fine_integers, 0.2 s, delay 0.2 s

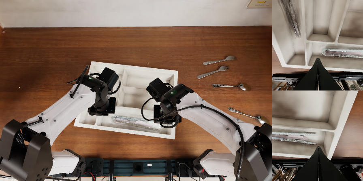R 185 -103 83, -1 0 -100, -5 -100 0, 0. L 218 143 84, -2 0 -100, -3 -100 0, 0. Camera -5 10 813, 40 0 -91, 0 -100 0
18462,-10349,8294,-31366,721,189,0,21757,14259,8390,-31380,532,285,0

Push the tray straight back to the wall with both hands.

18607,-10638,6157,-31357,710,104,0,21824,13987,6226,-31403,540,254,0
